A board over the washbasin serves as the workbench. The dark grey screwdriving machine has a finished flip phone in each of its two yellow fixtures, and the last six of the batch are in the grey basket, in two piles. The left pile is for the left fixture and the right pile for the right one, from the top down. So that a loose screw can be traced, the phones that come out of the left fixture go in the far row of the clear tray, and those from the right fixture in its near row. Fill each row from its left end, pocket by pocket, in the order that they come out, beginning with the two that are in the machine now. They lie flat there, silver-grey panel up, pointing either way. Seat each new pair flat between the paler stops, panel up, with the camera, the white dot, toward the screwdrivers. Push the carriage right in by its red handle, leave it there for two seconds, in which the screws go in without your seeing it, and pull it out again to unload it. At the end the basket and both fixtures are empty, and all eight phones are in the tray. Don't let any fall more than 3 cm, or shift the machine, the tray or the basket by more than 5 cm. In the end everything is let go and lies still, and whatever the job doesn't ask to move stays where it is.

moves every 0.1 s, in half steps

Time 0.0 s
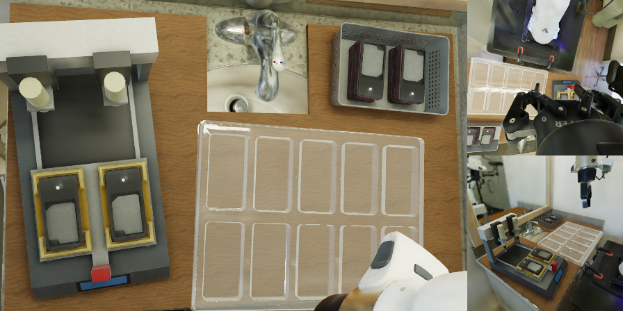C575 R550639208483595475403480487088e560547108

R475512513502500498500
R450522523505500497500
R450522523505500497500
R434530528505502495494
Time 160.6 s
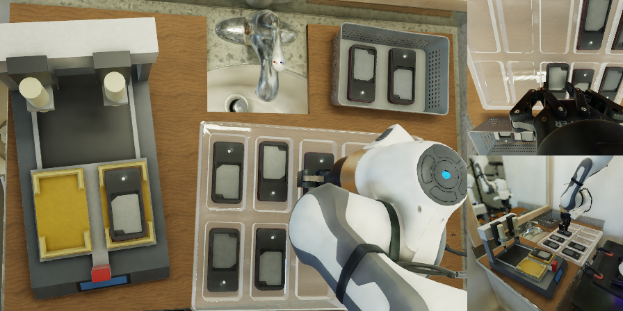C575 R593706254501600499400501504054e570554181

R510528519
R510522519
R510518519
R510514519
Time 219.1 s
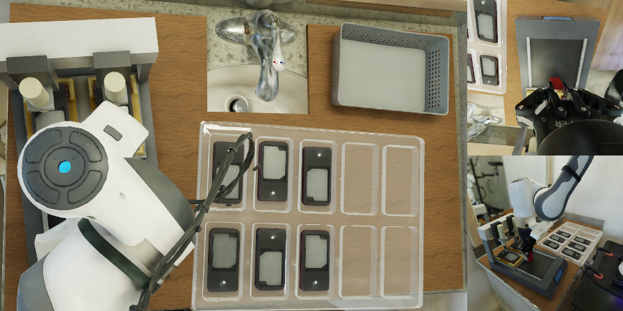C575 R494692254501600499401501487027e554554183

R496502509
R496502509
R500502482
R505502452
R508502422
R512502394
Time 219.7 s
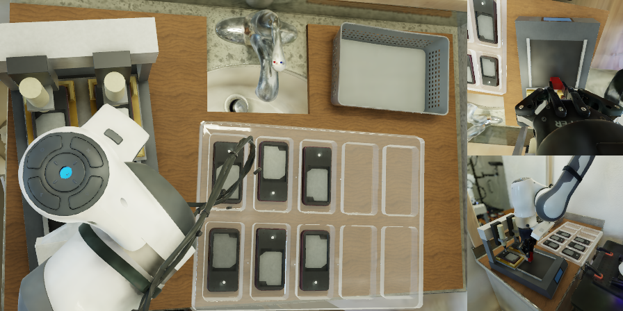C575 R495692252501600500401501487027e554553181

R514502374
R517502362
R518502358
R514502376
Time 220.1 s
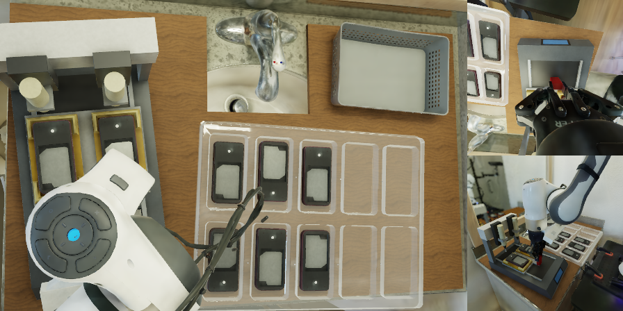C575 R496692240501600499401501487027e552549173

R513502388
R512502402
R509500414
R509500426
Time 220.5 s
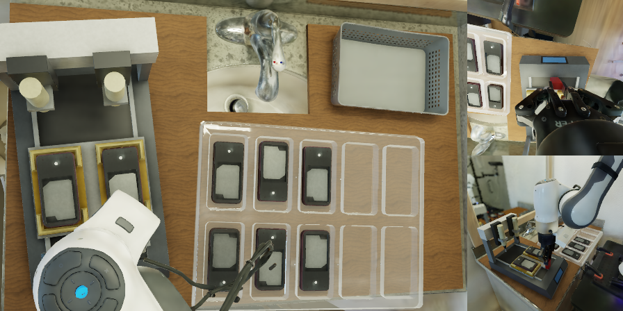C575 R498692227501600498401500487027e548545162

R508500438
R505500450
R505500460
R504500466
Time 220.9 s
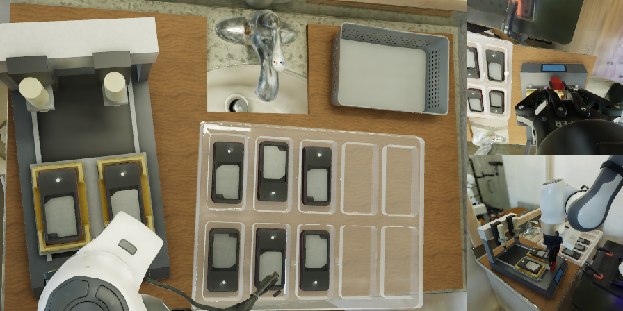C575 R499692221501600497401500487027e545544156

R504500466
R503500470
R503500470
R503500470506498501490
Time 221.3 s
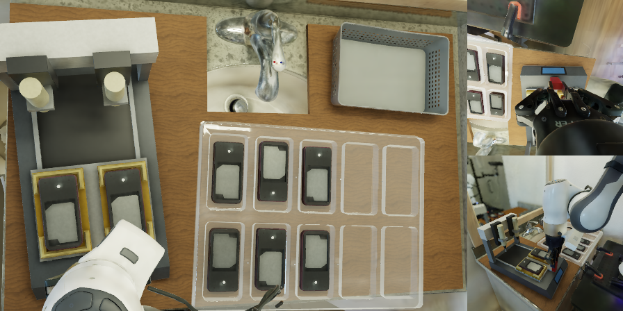C575 R499692219500600498401500488027e544543153

R502500474
R502500472
R502500472
R502500472
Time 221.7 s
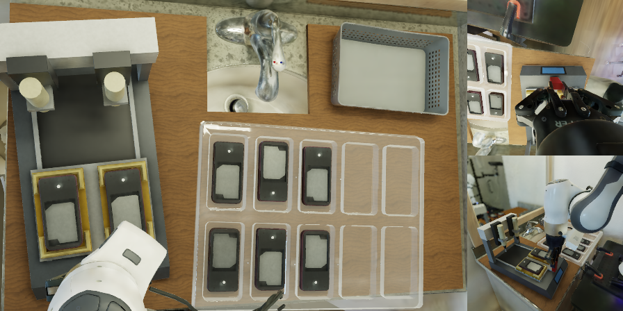C575 R499692219499600498401499488027e544543152

R502502472
R502502472
R502502472
R502502472
R502502472
R502502472
R502502472
R502502472
R502502472
R503502480503498497540
R501502486503498497540
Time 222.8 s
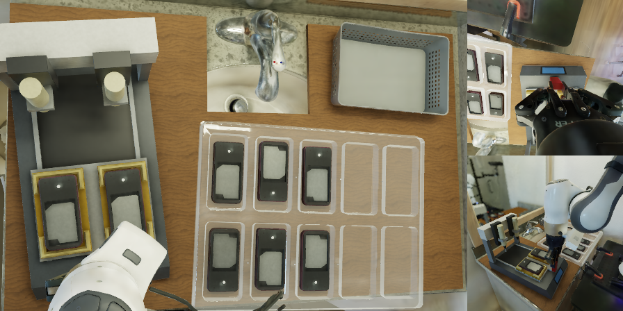C575 R498692219499600499401498487032e544543152

R500500492503498497540
R508504500503500497533
R514480501501500496524
R516456500501502496515
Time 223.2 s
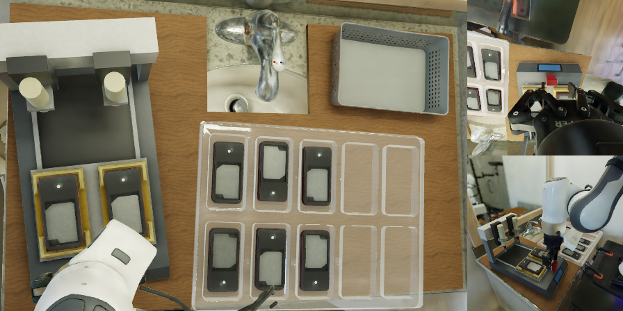C575 R496690221498600500401498486063e544543152

R504450517499502496507
R493448537
R491462541
R483486549
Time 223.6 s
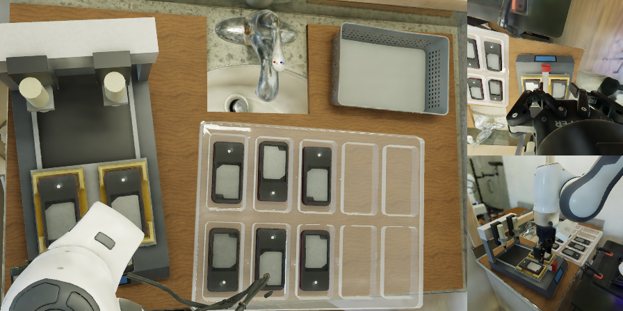C575 R491680228499600502401499486070e543543149

R479506557
R478522552494502499500
R472544549491502502500
R472556543489502504500
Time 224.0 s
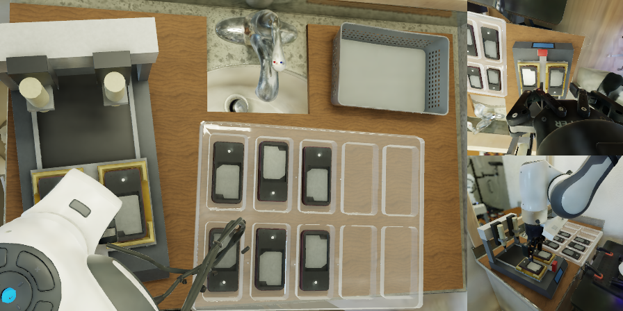C575 R487680238501600505401502486070e547545161

R478560534489502502500
R484564517489502502500
R489562502489500502500
R494556492492500500500
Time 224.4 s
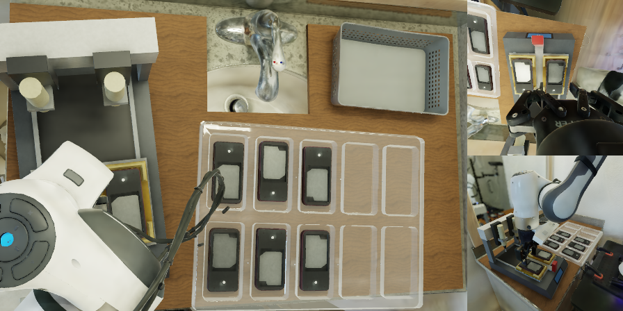C575 R484686243500600502401500487070e551549175

R496548489
R499536487
R501530486
R503528486
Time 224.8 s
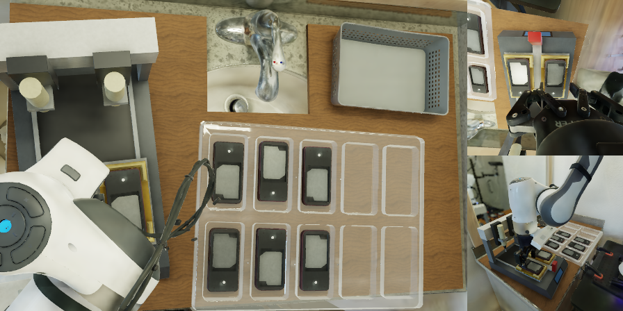C575 R483690244500600500401500487070e551552180

R505530487
R506532485
R504532484
R504526484
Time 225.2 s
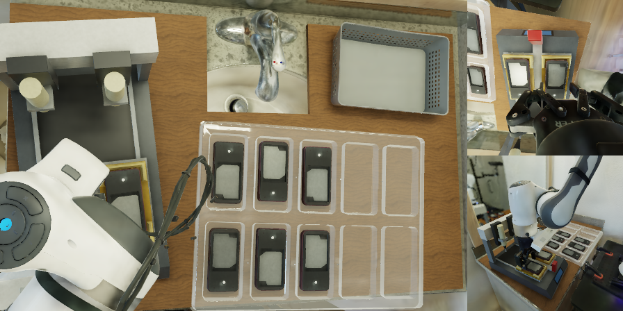C575 R483693244501600500401501487070e551554182

R503520486
R503514486
R503512486
R504512484
R504512484
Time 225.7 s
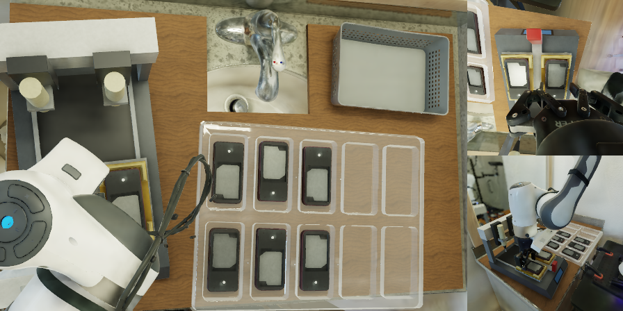C575 R483694244501600500401501487070e551554183

R504512484
R506510485
R505506489
R503502495
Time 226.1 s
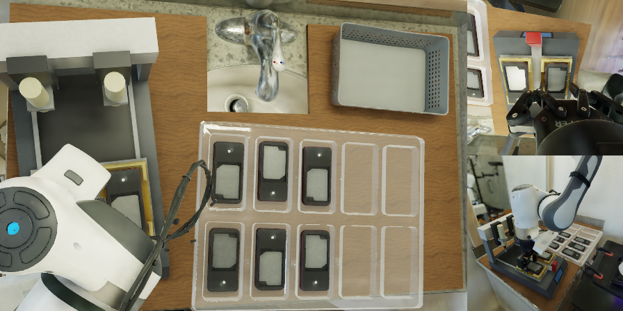C575 R483696242500600499401500487070e551554183

hold
R503496503
R503496503
R503496503
R502496502
R502496502
R502496500
R502496500
R502496500
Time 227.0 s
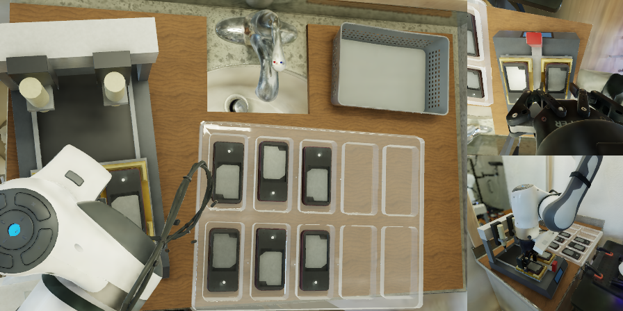C575 R483696242500600500401500487070e551554183

hold
hold
hold
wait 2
R500502498500500500460
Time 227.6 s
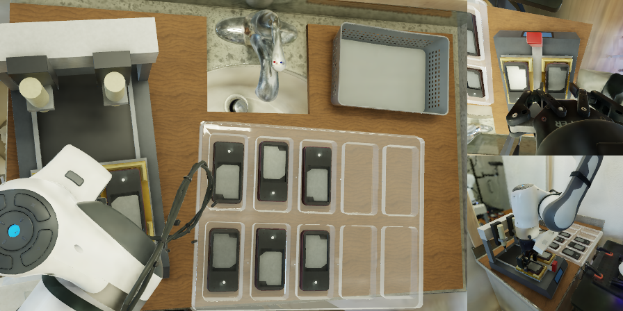C575 R483695242500600500401500487070e551554182

R500502498500500500460
R500500498500500500460
R500500500500500500460
R500472500500500500460
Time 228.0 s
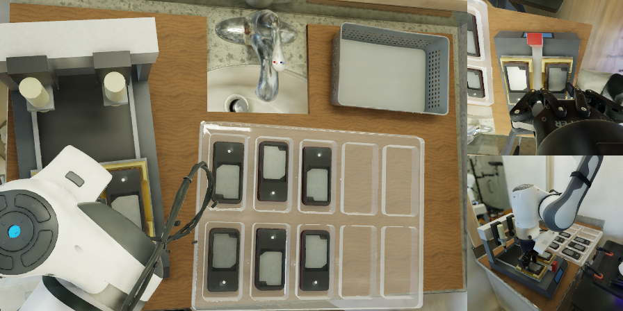C575 R484695242500600500401500487054e551553182

R502446500500502500460
R532422503500502500460
R565408505
R595430505498500498490
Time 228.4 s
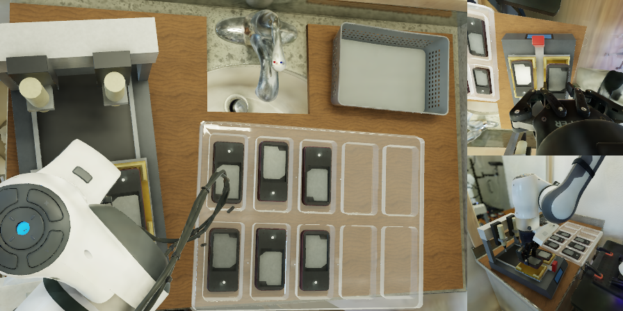C575 R487687244498600500401498489054e551550175

R610456503
R607480500499500496490
R599496496
R593502499498500500490
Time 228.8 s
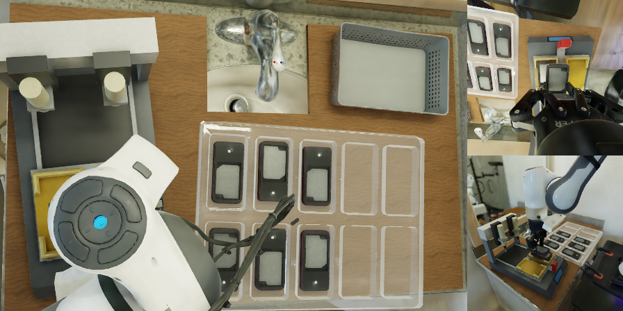C575 R503683244501600500400501491054e551545165

R587504504
R588504510
R590504512501500504490
R585504513
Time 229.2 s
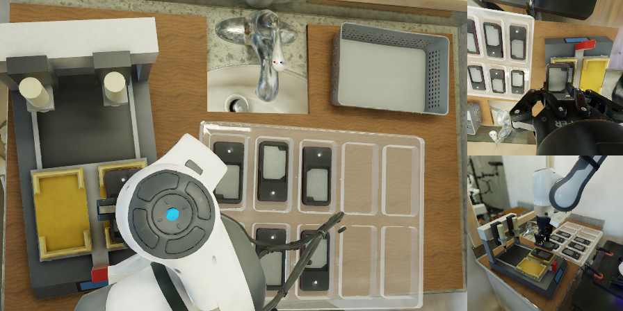C575 R518685245502600499400502493054e552544162

R588504512
R588504512501500504490
R583504513
R585506513
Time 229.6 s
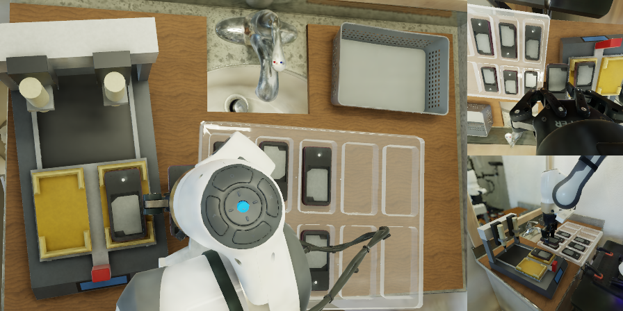C575 R530686246502600499400502494054e553544160

R585506513501500504490
R583506513
R585506515
R587508516501500504490
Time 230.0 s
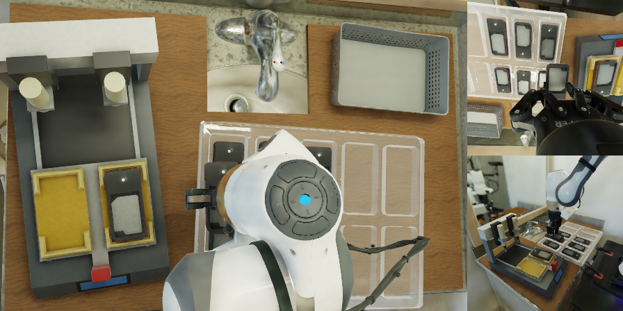C575 R544687248502600499400502496054e556544161

R583508515
R585510515
R584514517501498504490
R584516517
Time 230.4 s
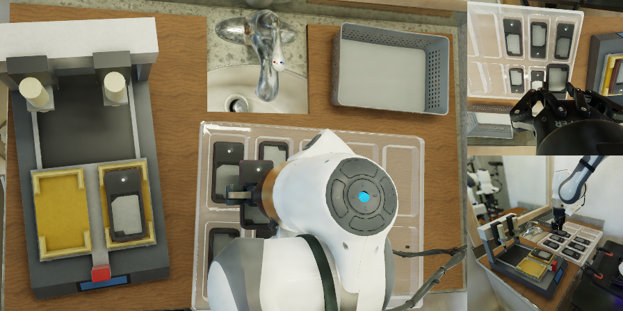C575 R560687249502600500400502499054e559544161

R586518520
R587520522501496504490
R584520525
R588520528501498504490
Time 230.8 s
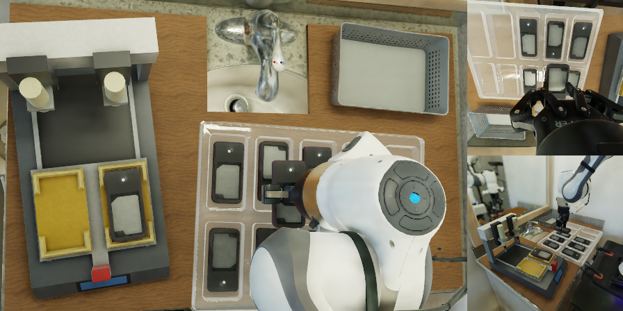C575 R573688249502600500400502500054e563545162

R589520531
R587522530
R589522531499498504490
R591524531
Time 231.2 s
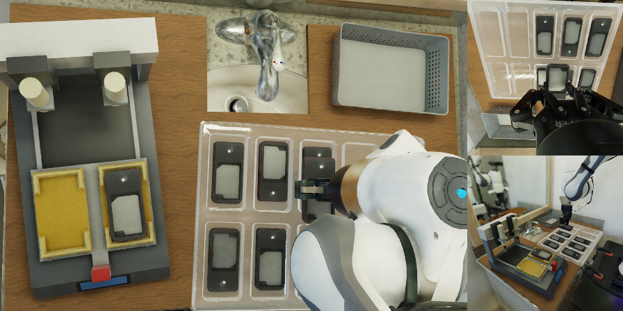C575 R587690251502600500400502502054e569546164

R589524531
R592528529499496506490
R592532527499498506490
R591536525497498505490
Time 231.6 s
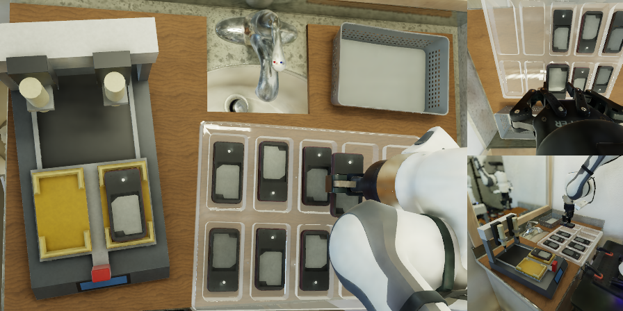C575 R599691252502600501400502503054e574548167

R589548524497498505490
R581556523497496505490
R569558522497496505490
R548564521497496503490
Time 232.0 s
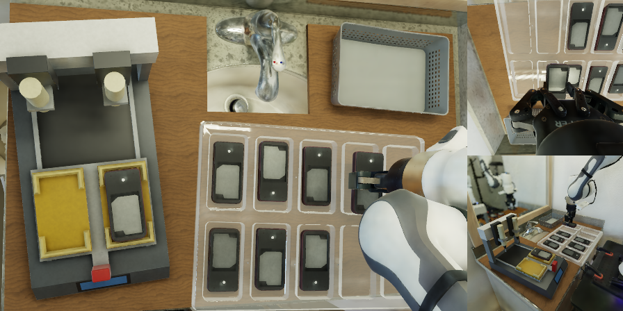C575 R612696254501600500400501505054e582552171

R532562520
R520560519
R514554518
R510544519
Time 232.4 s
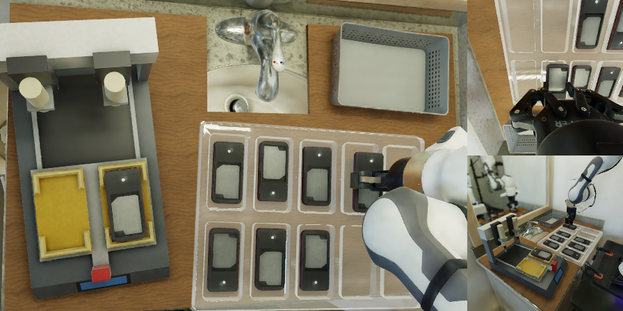C575 R615702254501600500400501504054e587556174

R506538518
R504536517
R503536515
R503538515
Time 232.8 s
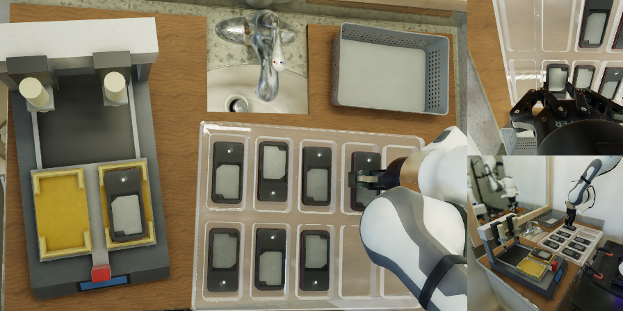C575 R615705254500600500400500504054e588557176

R503538513
R503534513
R503528513
R503522513
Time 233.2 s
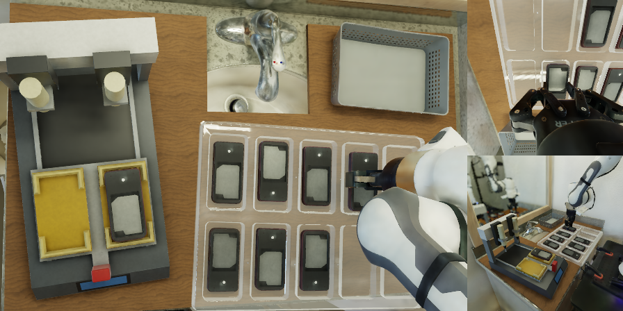C575 R615707254500600500400500504054e589559177

R503520513
R503518513
R504518511
R502514509
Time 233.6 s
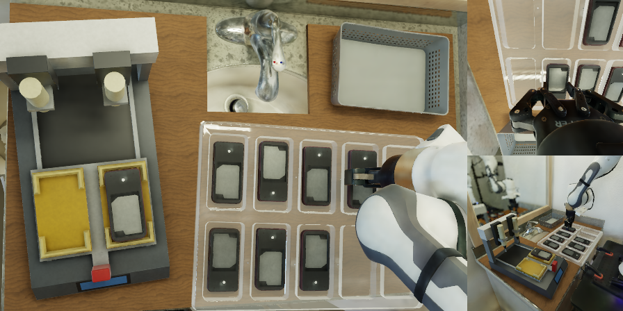C575 R616708255500600500400500503054e590560179

R501508504
hold
hold
R500496498
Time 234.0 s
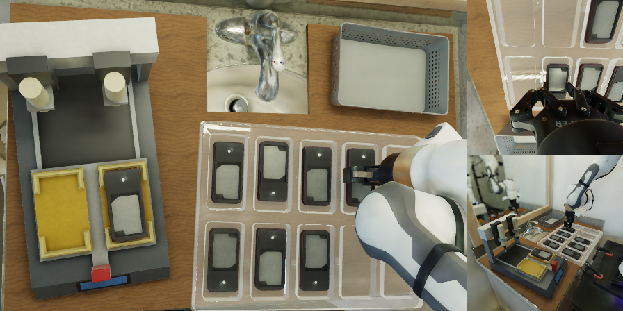C575 R616710256500600500400500503054e591561180

R500496498
R500496498
R498496498
R498496498
R498496498
R498496498
R500496498
R501494496
R503492495
R501492494
R501496494
R500498492500500502515
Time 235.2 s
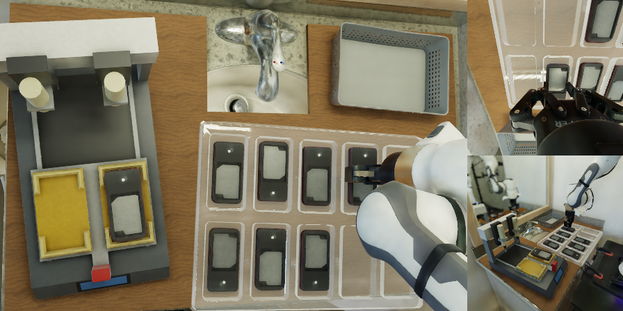C575 R616709257500600500400500503054e590561179

R500500492500500502515
R500500492500500502515
R500500492500500502509
R498468491
